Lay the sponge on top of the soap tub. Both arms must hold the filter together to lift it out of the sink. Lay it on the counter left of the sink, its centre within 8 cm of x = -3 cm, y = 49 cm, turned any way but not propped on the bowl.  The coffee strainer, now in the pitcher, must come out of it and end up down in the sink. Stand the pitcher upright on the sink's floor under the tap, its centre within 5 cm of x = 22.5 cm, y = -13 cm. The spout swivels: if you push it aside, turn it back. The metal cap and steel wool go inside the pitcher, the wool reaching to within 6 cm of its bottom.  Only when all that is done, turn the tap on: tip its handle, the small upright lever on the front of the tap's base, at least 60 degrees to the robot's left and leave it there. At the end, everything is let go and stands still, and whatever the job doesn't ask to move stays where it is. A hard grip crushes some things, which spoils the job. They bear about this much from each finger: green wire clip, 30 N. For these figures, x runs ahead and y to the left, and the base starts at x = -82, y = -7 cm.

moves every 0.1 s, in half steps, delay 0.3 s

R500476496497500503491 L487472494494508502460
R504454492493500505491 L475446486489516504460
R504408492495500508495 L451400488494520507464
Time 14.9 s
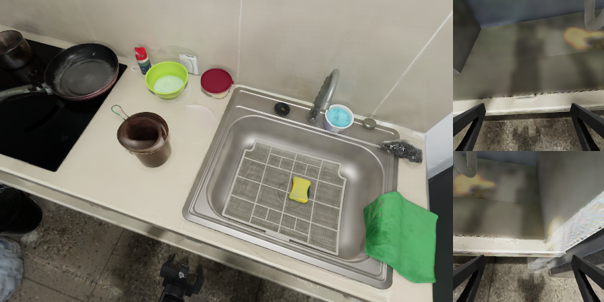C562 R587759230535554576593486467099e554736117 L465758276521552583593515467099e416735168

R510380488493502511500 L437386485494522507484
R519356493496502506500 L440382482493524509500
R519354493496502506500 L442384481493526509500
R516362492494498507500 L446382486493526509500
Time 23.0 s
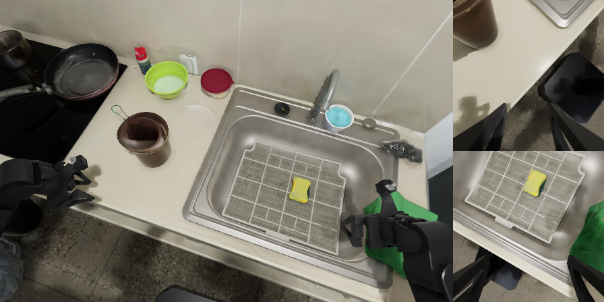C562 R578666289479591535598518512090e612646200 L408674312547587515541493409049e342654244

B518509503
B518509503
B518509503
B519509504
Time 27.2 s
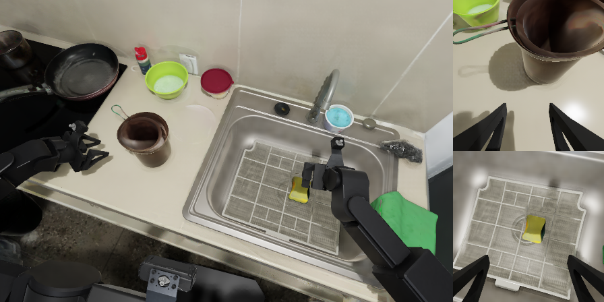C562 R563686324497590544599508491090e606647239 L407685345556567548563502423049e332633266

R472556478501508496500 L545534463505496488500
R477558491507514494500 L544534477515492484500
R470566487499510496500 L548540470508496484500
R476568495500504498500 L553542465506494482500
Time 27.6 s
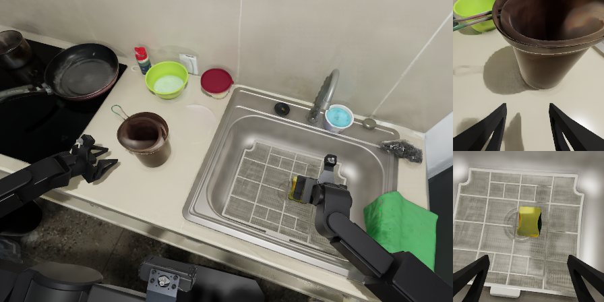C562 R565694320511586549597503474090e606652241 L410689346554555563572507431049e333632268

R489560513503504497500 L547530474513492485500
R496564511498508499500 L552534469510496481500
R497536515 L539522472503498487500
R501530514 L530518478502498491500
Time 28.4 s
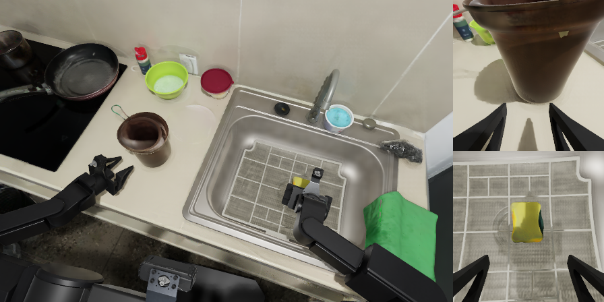C562 R563715321519585549594499466090e603663248 L420699343552535578582507443049e333652273

R499514513 L521506485502500493500
R497514513e494520501 L519508485502500493500
R497512513e494520501 L521508483501500494500
R499514513 L519506485501500494500
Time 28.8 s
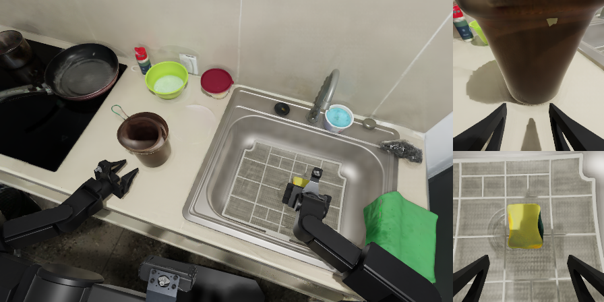C562 R564718323519585549594499466090e602666249 L422701343550530581584506446049e334660274

R498508511 L519504485501502494500
R498502509 L515504486
R496500507 L510500489
R496498507 L510498489
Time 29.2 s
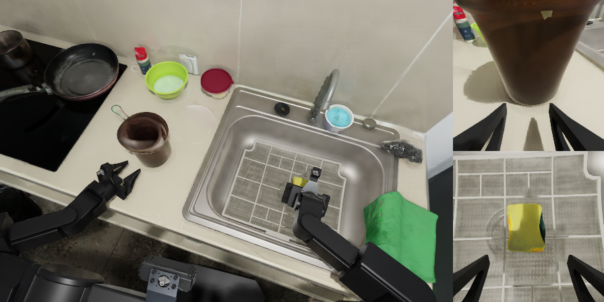C562 R564721324519586548594499466090e601668249 L424702342550528582584505447049e334663274

R495498505 L510498489
R495498505 L510498489
R497498505 L508498492
L505498495
hold
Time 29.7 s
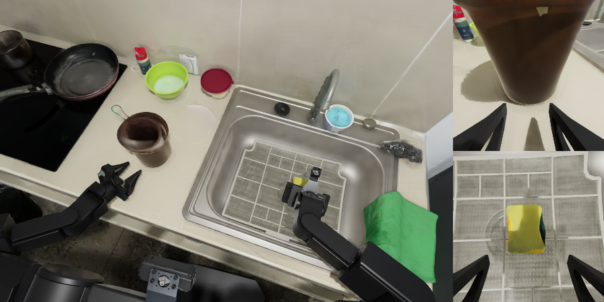C562 R564721325519585549594499466090e601668249 L424702341550528582584504446049e335664274

hold
hold
hold
R502512508 L504500507
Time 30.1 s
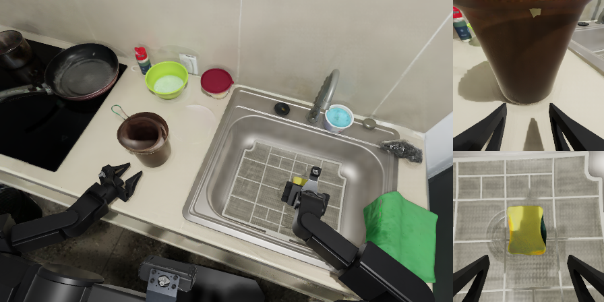C562 R564721325518585549594499466090e601669249 L425702341551527581584504446049e335665274

R503526514 L508502515
R509546520500500500500 L511502528
R514556525500498500500 L510498543
R518556524 L504500552
R520548524 L502504553
R516542523 L506502558
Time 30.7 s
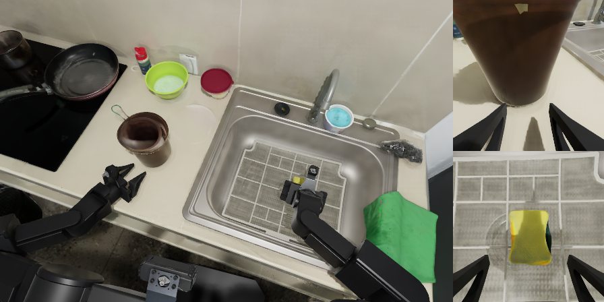C562 R564728330517584551595500469090e600672250 L429703342553528580583502444049e336669275

R513540521 L509502564
R511526510498502500460 L508498570504496501500
R507510502498502500460 L508500570
R504500499500502500460 L507500572503494503500
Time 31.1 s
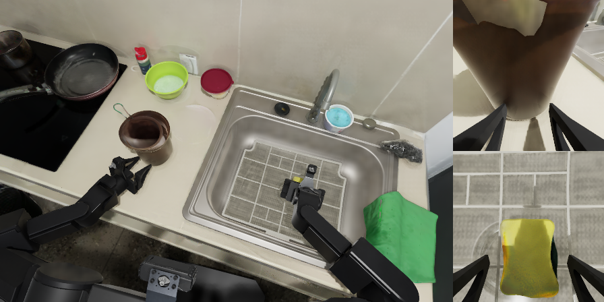C562 R567736335517585551595500468090e598676252 L432703350553528580583502444049e340676279

R502498500500500500460 L509500572500494502500
R502500500500500500460 L511500571
R502500500500500500460 L509500572
R504500499500500500460 L509500572503494503500
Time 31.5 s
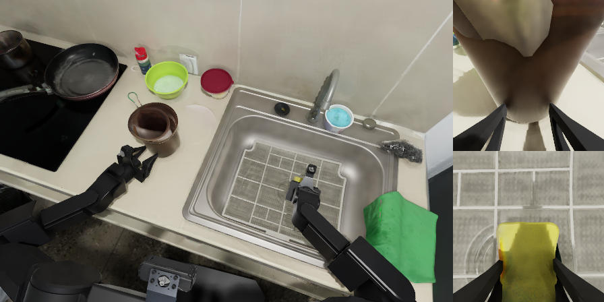C562 R567738335517585550595500468047e597678252 L437703360553527580583502444049e345682285

L509500572503494503500e534524531
R504484501 L496498544e517514512
R506470501 L480494519
R505446505 L467486498
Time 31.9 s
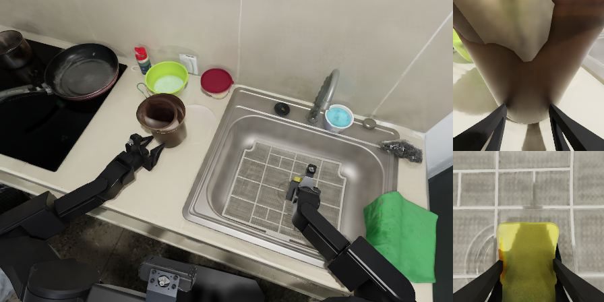C562 R567738335517585550595500468047e597677252 L442704369554527580582504444049e350686290

R509428510 L462484488
R513430509 L463484482
R514444505e509478494 L472482484
R511456502e507486494 L477484489
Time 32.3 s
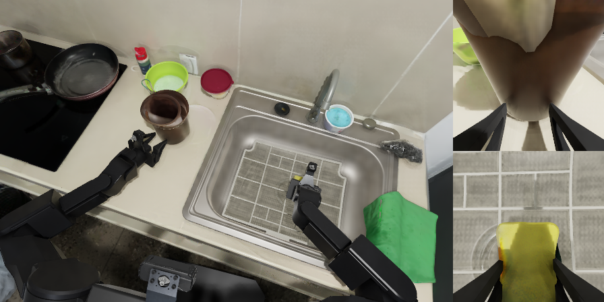C562 R567731336516586549595501468047e598675253 L440704370552527581583503445049e351687291

R509460502 L478486493
R508466500 L478488495
R511464504 L479488497
R511468504 L479488497
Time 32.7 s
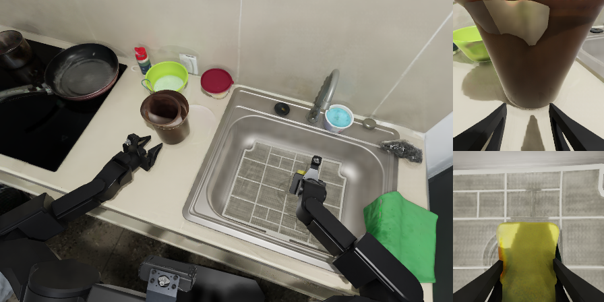C562 R567725336515586548595501468047e599672253 L438703366553527581583503445049e348685288

R511470502 L479488499
R511470502 L479488499
R510470500 L480488501
R510478500 L482490502
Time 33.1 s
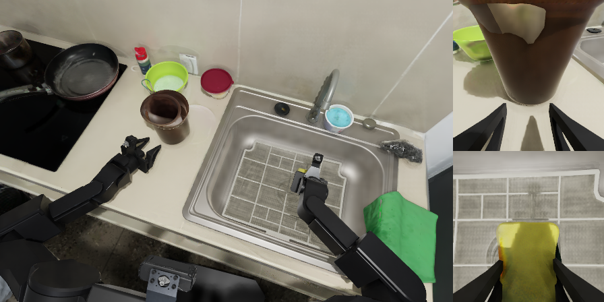C562 R567722337515586549595501468047e599670253 L437702365553527581583503445049e347684287

R510484500 L482490504
R508486498 L483492506
R510488498 L483490506
R508488498 L483490506
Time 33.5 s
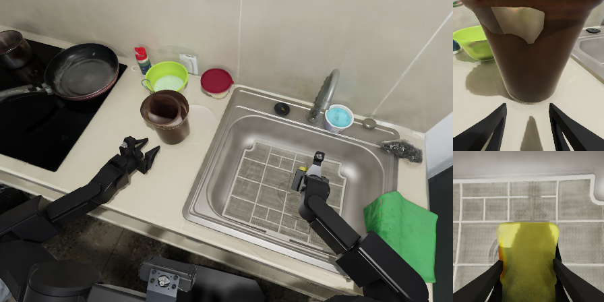C562 R568720337515586549595501468047e600669253 L437702364553527581583503445049e346683286

R508488498 L483490506
R506488501 L489494505
R502492500 L496498501
hold
hold
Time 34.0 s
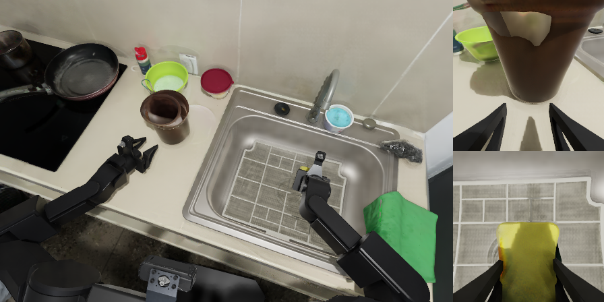C562 R569718337516585550595501468047e600669253 L435701364552527581584504446049e345682286

hold
hold
R511482512 L498494500493502504531
R520464522 L500490498486504510531
R534446537504498499490 L499474502487504513519
